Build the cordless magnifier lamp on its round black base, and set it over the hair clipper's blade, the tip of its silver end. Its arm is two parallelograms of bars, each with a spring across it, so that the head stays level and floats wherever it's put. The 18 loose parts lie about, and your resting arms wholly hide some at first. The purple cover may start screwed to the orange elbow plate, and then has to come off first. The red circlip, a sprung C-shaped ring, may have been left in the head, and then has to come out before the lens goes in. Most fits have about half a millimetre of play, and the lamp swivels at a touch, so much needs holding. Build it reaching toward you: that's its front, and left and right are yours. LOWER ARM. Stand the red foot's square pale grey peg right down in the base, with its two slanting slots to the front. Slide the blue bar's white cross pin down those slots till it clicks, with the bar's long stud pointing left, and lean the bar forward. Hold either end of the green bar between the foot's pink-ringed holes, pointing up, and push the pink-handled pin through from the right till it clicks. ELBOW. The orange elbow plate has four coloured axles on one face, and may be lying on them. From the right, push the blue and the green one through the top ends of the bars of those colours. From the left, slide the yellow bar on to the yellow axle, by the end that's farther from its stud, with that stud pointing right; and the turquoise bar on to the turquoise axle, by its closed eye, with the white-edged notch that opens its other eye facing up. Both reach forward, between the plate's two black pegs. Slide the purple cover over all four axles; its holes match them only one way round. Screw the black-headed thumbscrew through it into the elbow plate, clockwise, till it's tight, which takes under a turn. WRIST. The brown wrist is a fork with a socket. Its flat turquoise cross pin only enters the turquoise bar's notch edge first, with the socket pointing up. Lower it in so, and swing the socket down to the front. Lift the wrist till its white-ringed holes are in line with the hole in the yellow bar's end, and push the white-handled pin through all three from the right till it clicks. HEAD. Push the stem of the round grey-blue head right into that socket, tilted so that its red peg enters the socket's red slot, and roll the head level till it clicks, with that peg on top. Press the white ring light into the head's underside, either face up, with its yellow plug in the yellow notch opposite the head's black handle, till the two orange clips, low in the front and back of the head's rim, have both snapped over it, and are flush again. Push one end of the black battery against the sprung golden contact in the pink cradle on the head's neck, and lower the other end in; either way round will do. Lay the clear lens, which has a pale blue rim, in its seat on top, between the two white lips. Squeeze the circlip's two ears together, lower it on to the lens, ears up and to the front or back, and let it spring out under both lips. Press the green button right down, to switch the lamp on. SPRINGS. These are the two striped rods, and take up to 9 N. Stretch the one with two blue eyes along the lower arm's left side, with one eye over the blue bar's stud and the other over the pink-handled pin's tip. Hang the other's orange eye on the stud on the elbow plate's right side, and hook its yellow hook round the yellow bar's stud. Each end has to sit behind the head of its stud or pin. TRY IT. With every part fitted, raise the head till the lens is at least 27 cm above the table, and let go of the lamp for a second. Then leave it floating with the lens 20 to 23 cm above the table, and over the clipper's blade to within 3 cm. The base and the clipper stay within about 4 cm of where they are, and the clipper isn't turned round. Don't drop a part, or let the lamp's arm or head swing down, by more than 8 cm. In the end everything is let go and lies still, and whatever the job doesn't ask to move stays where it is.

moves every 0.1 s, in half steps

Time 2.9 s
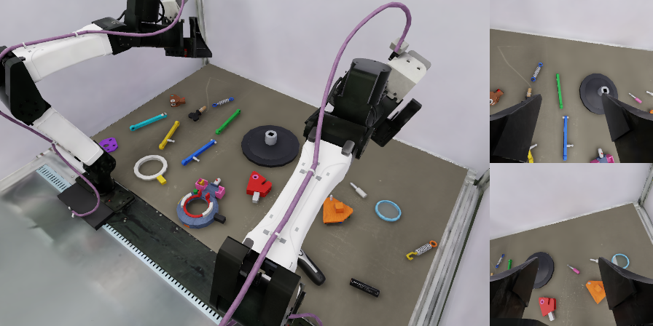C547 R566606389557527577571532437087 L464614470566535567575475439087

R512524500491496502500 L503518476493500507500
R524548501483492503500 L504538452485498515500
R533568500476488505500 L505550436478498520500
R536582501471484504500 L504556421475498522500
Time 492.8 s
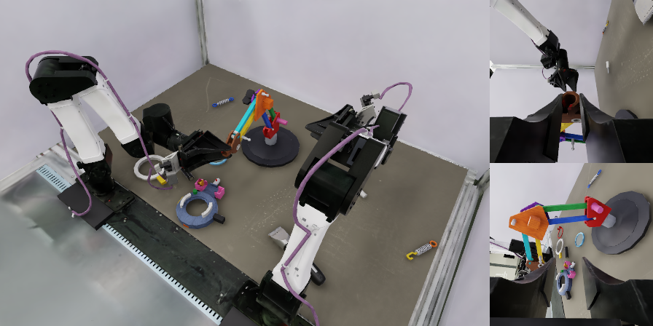C547 R546649421438517577550584522038 L483650398583497444503600498024

R558588444509484457500
R555588442508484461500
R551584439508484461500
R553576439510486459500
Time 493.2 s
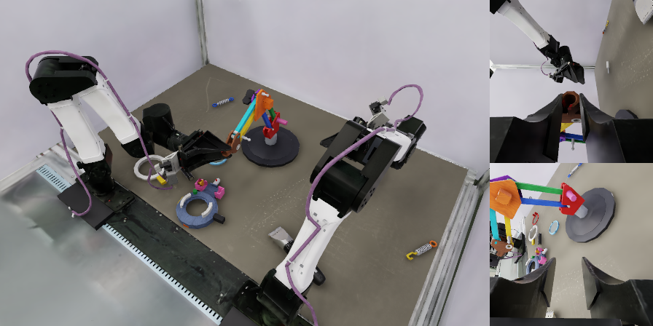C547 R557659416439526575567568531038 L483650398583497444503600498024

R555574442511488457500
R557572442511488457500
R560570447511488457500
R561570449511488457500
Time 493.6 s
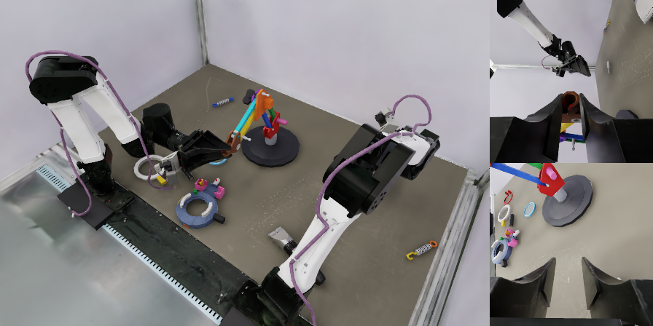C547 R567667410443535574579547539038 L483650398583496444503600498024

R559570449510488459500
R561568449510488459500
R560564455512488462500
R553558460511490466500
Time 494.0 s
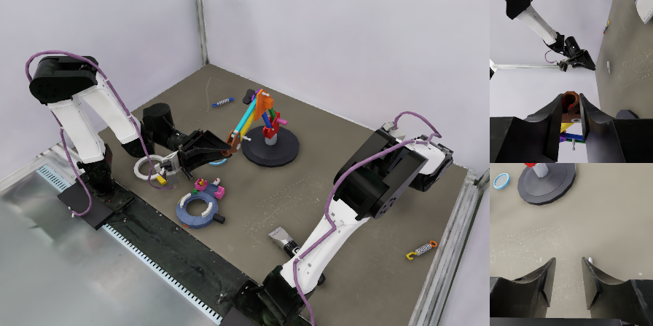C547 R578674405448542575586524546038 L483650398583496444503600498024

R544550464508492471500
R526538473506494483500
R519534475503496486500
R515536477502496492500
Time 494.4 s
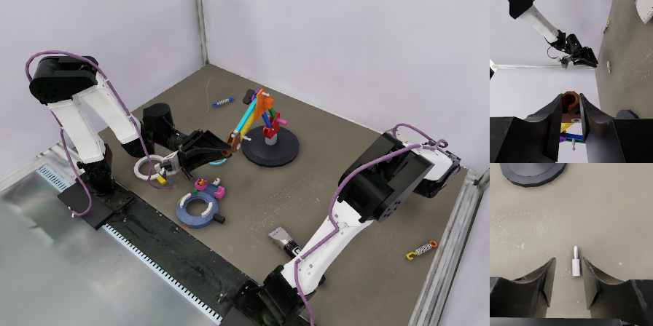C547 R583677402452546575586509550038 L483650398583496444503600498024

R515536477501498494500
R515538477500500498500
R515536477500500498500
R513534478500500500500
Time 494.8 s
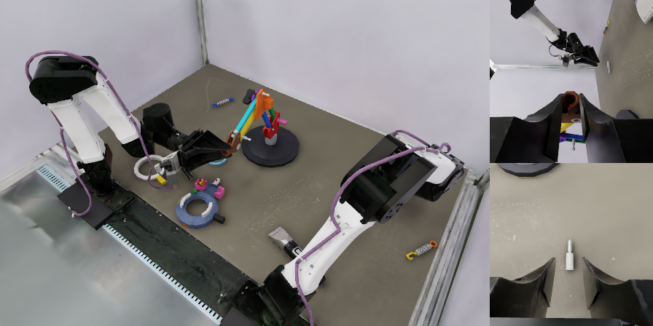C547 R586679401454547575586502551038 L483650398583496444503600498024

R511534478498500500500
R510532480498500500500
R506528481
R501524484499502506500
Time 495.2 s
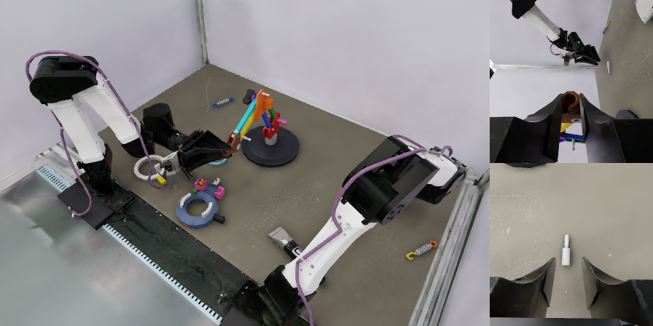C547 R588681400455549575585497552038 L483650398583496444503600498024

R499524485498502508500
R497524485496504509500
R495524485496504511500
R495524485495504513500
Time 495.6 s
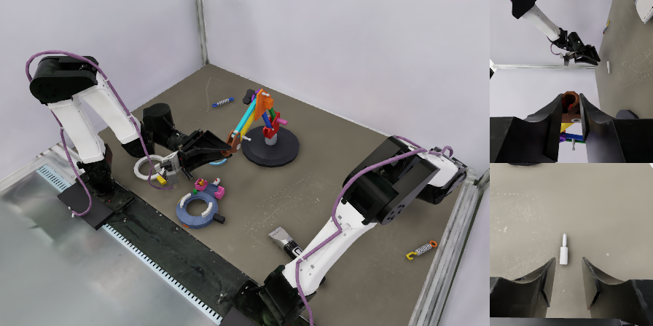C547 R589681400456549576585496552038 L483650398583496444503600498024

R493522484495504513500
R490518488496502511500
R487508493498500508500
R486500497499500506500
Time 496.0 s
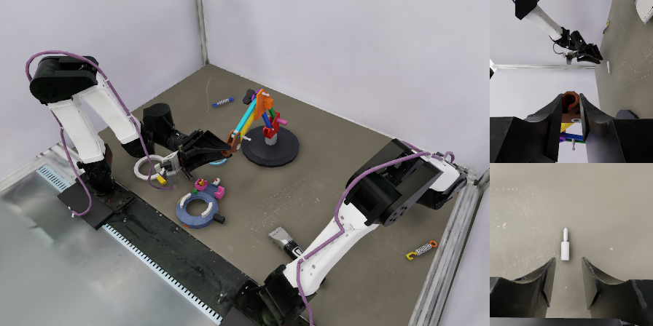C547 R590684399456549575586499551038 L483650398583496444503600498024

R488498500
R492496500
R495492503
R495492503
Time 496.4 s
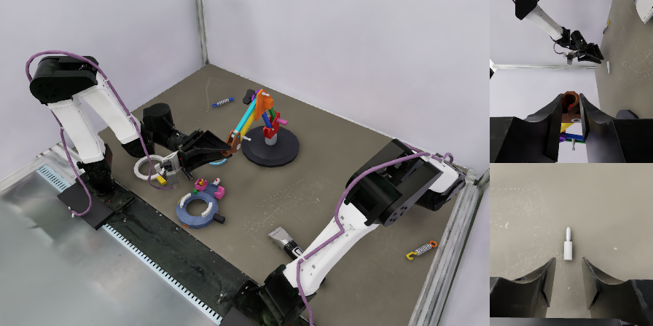C547 R589685398455549575586500551038 L483650398583496444503600498024

R497492504
R500492502
R500492502
R500492502
R502494502
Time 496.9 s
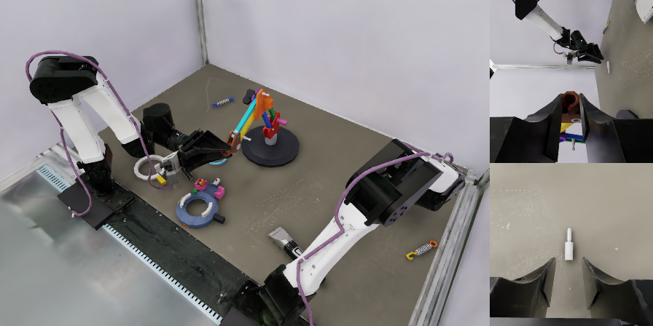C547 R588684398455548575586501551038 L483650398583496444503600498024

R502494502
R502494502
R502494502
R502496500
R504496501
R502496500
R502496500
R502496500
R502496500
R502496502
R494512509
R489524514
R486534518
R486536520
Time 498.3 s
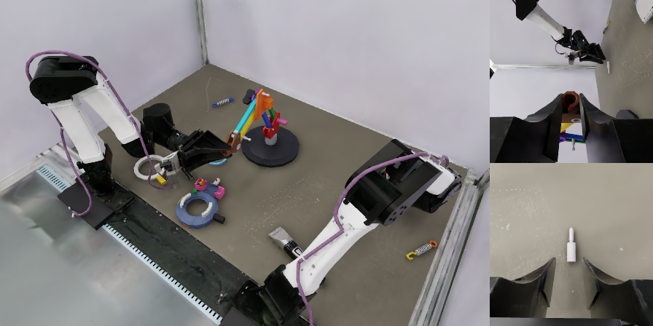C547 R587687398455548575586503550038 L483650398583496444503600498024

R492528521
R494526517
R497526514
R496530511
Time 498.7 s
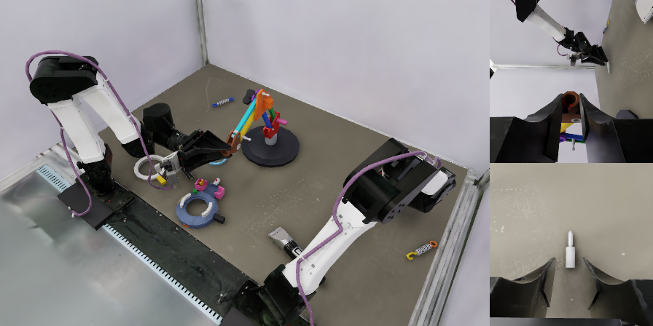C547 R586689401455548576586501550038 L483650398583496444503600498024

R494526509
R494530509
R492534509
R492534509
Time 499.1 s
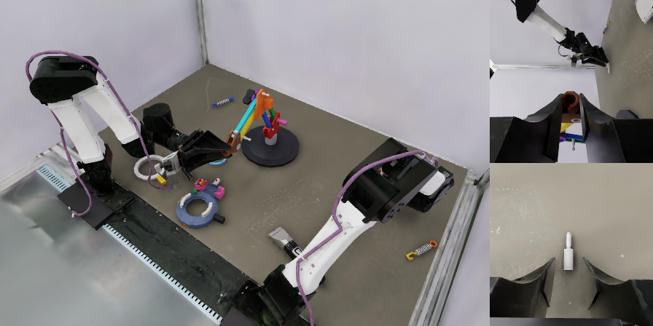C547 R586690402456548576586499550038 L483650398583496444503600498024

R491532506
R491530504
R492530500
R492530500
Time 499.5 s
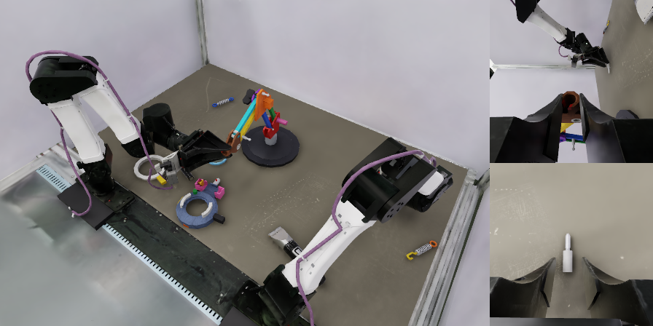C547 R586690402456548576586499550038 L483650398583496444503600498024

R492530500
R492528500
R494524499
R496518497
